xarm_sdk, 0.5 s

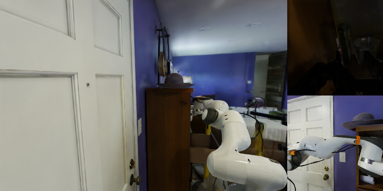R 612 500 -262, -46 88 -13, 88 43 -20, 44. Camera -623 96 101, 87 47 -13, 47 -88 -3
arm.set_servo_cartesian([612.4, 500.5, -262.4, -122.9, -76.0, 60.0])
arm.set_gripper_position(425)

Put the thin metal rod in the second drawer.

arm.set_servo_cartesian([611.6, 500.1, -249.9, -111.7, -77.9, 50.1])
arm.set_gripper_position(424)
